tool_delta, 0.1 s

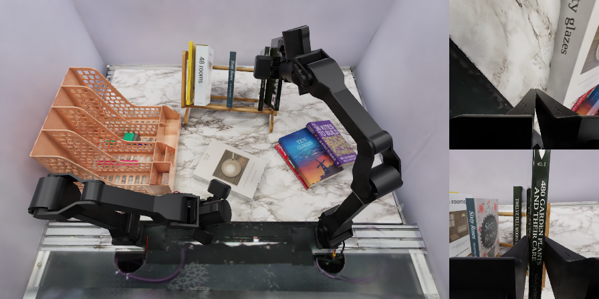R 173 547 606, -7 60 80, 100 10 2, 10. L -3 799 245, 44 81 38, 33 -55 77, 0. Camera 853, 1 87 50, 100 -1 0

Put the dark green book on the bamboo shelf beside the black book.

R493499542496499500490 L500500500500500500500
